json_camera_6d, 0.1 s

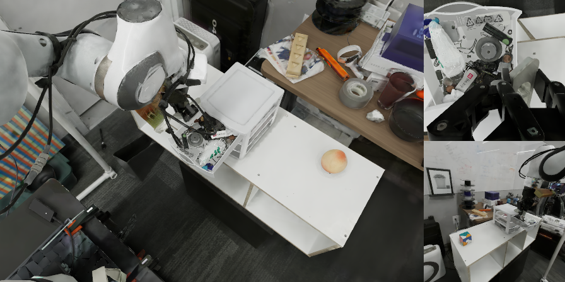R -78 -73 752, 9 39 92, -69 -64 34, 34. Camera 848, -1 -46 -89
{"arm": {"position": [-0.078, -0.073, 0.752], "rotation": [-0.715, 0.667, -0.210, -0.693, -0.635, 0.342], "gripper": 0.034}}

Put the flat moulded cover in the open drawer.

{"arm": {"position": [-0.062, -0.047, 0.736], "rotation": [-0.665, 0.717, -0.210, -0.741, -0.596, 0.311], "gripper": 0.000}}
